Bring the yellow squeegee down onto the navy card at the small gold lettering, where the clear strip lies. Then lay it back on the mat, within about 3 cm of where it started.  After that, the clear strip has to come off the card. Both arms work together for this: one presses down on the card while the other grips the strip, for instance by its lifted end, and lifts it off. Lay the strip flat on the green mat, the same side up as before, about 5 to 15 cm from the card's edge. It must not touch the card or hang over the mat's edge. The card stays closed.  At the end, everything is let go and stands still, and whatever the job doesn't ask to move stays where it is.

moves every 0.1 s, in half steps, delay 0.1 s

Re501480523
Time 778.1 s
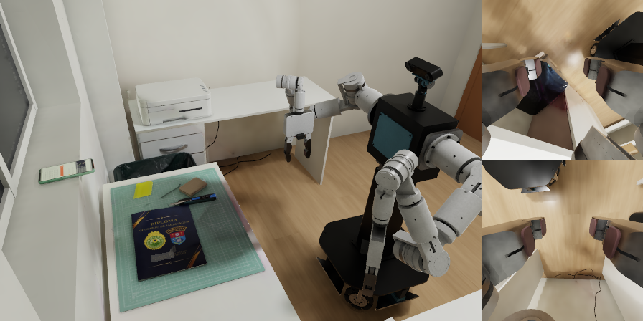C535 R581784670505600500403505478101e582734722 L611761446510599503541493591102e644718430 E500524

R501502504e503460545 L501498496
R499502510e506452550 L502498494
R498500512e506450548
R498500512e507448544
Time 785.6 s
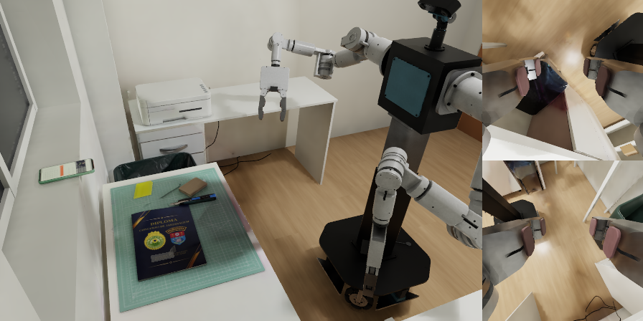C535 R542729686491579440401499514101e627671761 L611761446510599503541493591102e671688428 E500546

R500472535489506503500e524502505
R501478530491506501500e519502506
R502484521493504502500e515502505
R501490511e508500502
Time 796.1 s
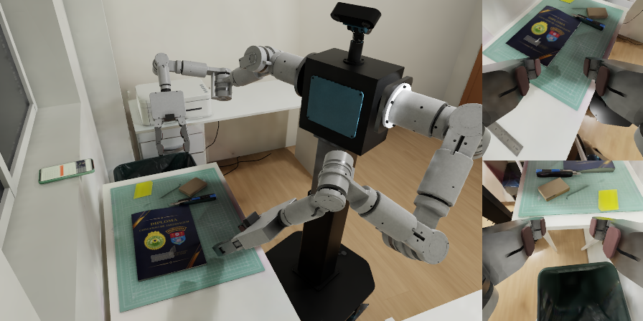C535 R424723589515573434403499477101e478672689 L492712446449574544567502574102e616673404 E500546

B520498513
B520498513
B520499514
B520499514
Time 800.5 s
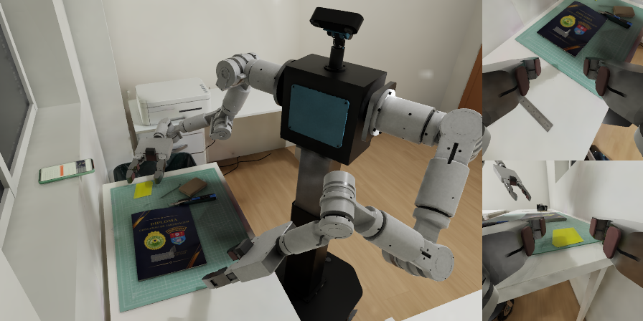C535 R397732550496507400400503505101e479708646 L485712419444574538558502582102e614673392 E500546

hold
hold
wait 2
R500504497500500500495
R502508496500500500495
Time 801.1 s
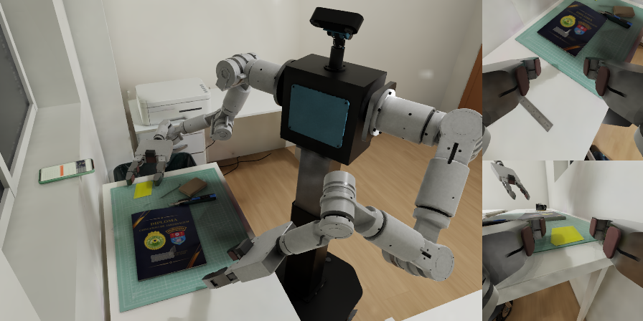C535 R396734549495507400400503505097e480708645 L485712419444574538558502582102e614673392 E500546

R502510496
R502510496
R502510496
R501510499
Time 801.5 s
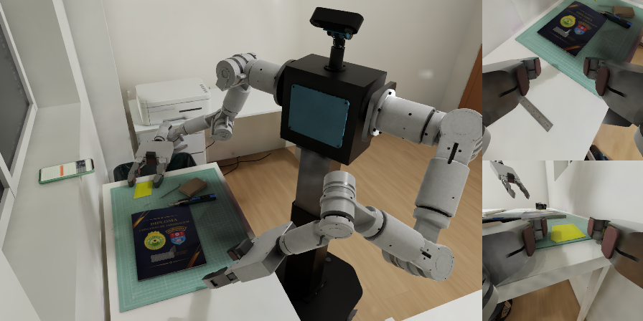C535 R397736548495507400400503505097e480708645 L485712419444574538558502582102e614673392 E500546

R500504500
hold
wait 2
R500502500500500500495
R500502500500500500495
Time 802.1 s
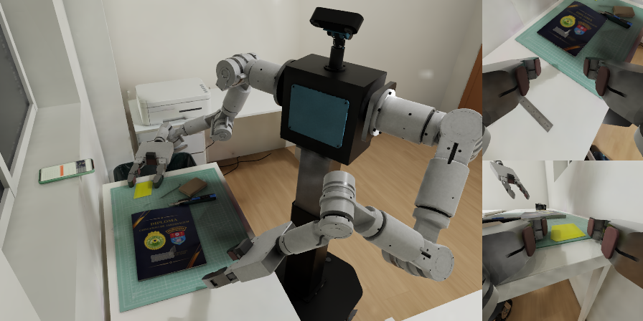C535 R397736548495506400400503505092e479709645 L485712419444574538558502582102e614673392 E500546

R500500500501500501495
R500500500501500501495
R500500500500500500495
R500500500500500500495
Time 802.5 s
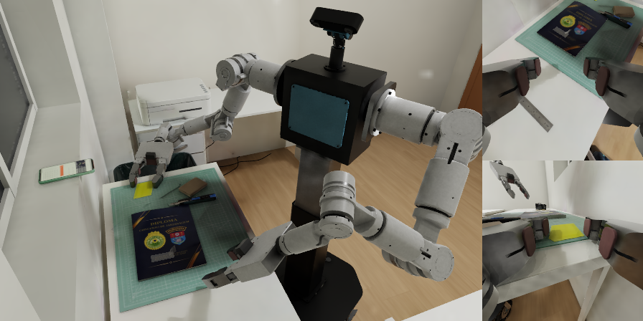C535 R397736548495507400400503505080e479709645 L485712419444574538558502582102e614673392 E500546

R499502501501500501495
R500500500501500501495
R500500500499500501495
R500500500499500501495
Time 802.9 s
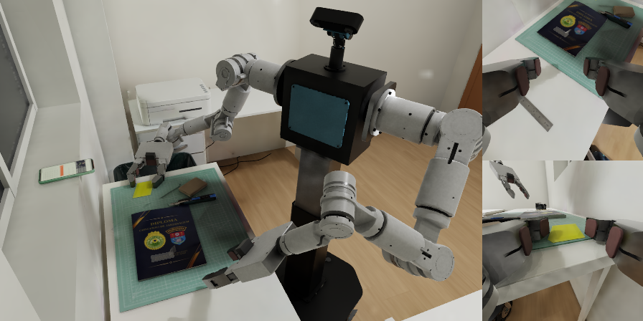C535 R397736548495507400400503505066e479709644 L485712419444574538558502582102e614673392 E500546

R500500500501500501495
R500500500500500500495
R499500501500500500495
R500500500501500501495
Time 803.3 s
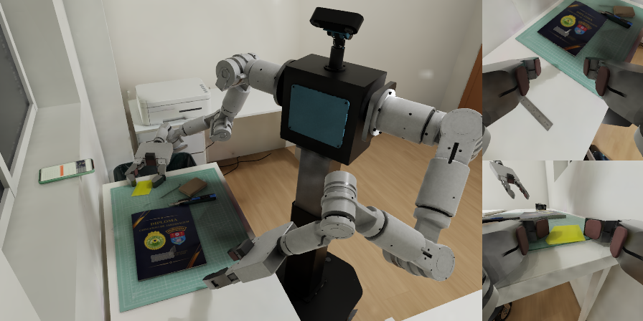C535 R396736547495506400400503505051e479709644 L486712418444574537557502582102e614673392 E500546

R501498499500500500495
R500500500500500500495
R500488500500500500509
R500476500
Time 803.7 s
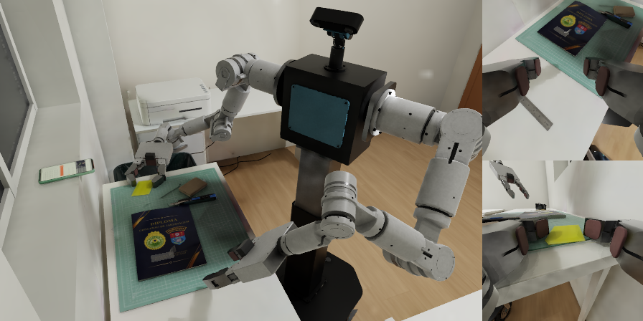C535 R396736547495507400400503505051e479709644 L486712418444574537557502582102e614673392 E500546

R501482501
R501482501
R500474500
R500480500
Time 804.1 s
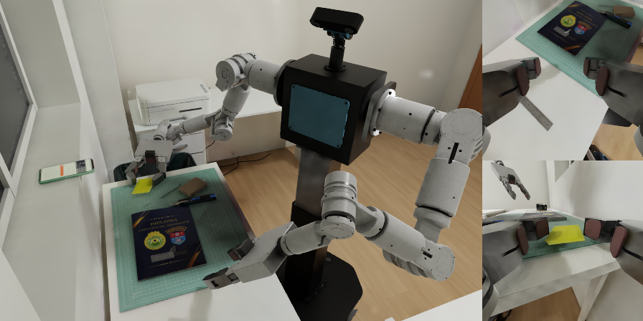C535 R397733547496507400400503504051e480708645 L486712418444574537557502582102e614673392 E500546

R501482499
R500476500
R500482500
R500480500
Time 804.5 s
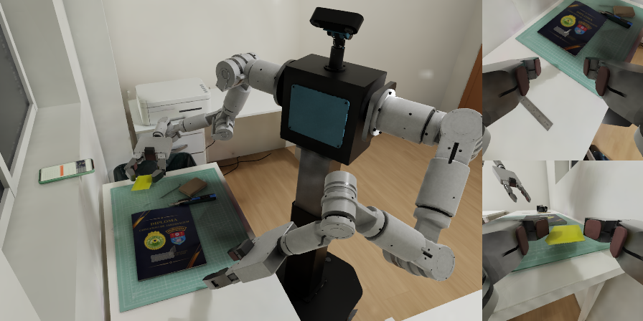C535 R397728547496507400400503504051e481708646 L486712418444574537557502582102e614673392 E500546

R500474500
R500482500
R500494500
hold
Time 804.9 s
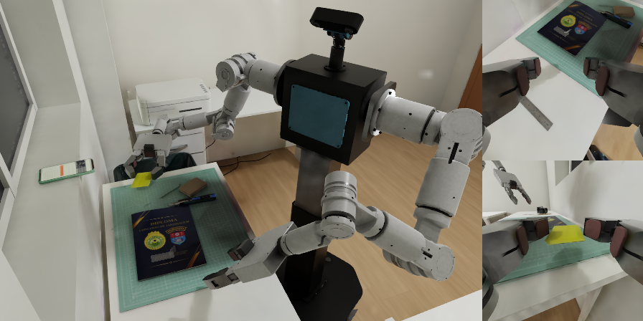C535 R397724547496507400400503504051e481708646 L486712418444574537557502582102e614673392 E500546

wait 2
R506492492500496500500e495500494
R520480471499490499500e483506481
R535462445500482497500e470514460
R548452428503474497500e454518439
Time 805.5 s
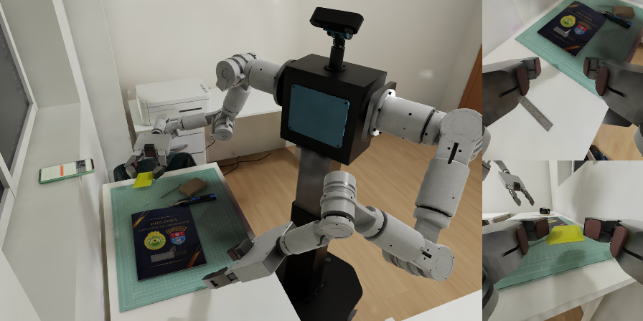C535 R401722544501507400400504499051e479709643 L485712419444574538558502582102e614673392 E500546

R553446421507472499500e441516422
R551444422513472499500e433512407
R541452429520476498500e422502398
R522456440524482497500e417490392
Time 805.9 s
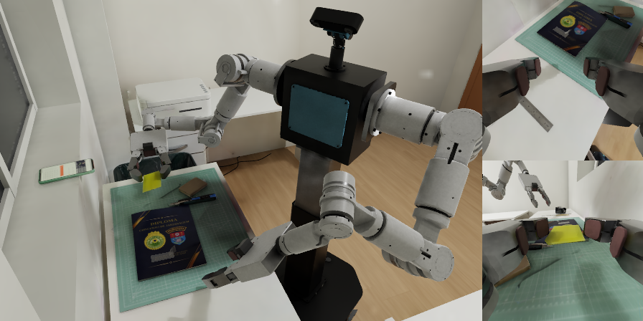C535 R412713528522516404403509479051e466711627 L485712419444574538558502582102e614673392 E500546

R504458453529490496500e414478389
R488456465533498495500e417466392
R475452474530508495500e421456396
R464452484527514492500e433452407
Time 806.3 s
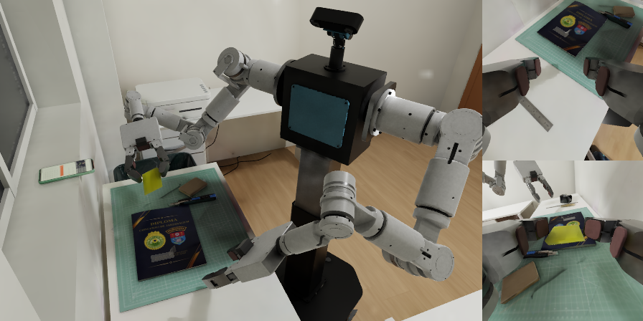C535 R413705519529537411405520477051e449707604 L485712419444574538558502582102e614673392 E500546

R465450491522516489500e440448420
R472454495516516491500e454454436
R476460497510514494500e468462451
R486474499505510496500e482476473
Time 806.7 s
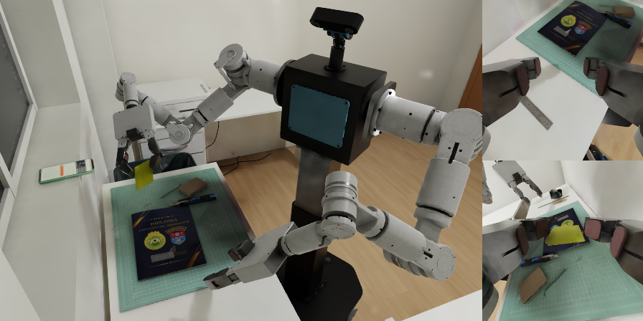C535 R407697517522549416405530492051e437697588 L486712418444574537557502582102e615673392 E500546

R493488498e494492490
R499496498
hold
hold
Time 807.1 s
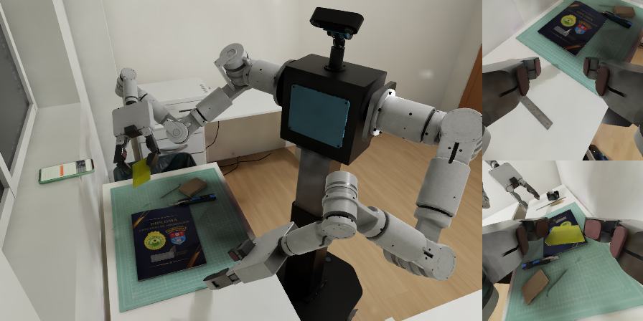C535 R406694516520549415405531495051e435695585 L486712418444574537557502582102e615673392 E500546

hold
R502500499e499498498
R502504493504500499500e497496497
R504508486510502496500e496494495
R507512481514502495500e496492493
R507514475517504495500e496490490
R510518469522506494500e495490486
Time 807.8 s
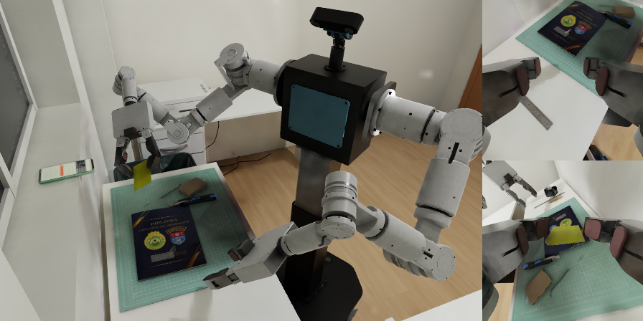C535 R407696514520554418406534499051e435694584 L486712418444574537557502582102e615673392 E500546

R512520465524506494500e495488483
R514522461527508497500e496486480
R514522458528510499495e496486477
R514522456528512502495e497484476
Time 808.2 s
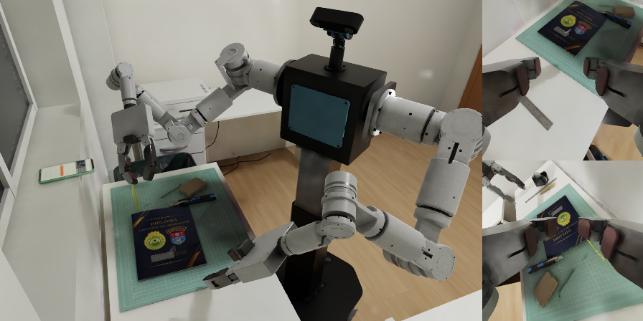C535 R409701506518569430408537514032e434691580 L486712418444574537557502582102e615673392 E500546

R517524453528516505495e497484473
R500500500500500500495
R500500500500500500495
R499508490508510501495
